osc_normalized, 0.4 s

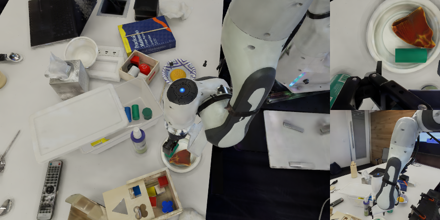R 389 262 91, -2 0 -100, 47 88 -1, 80. Camera 410 547 894, 3 -45 -89, -100 -8 0

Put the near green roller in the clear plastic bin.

[-0.004, 0.002, -0.018, -0.006, 0.003, -0.001, -0.83]
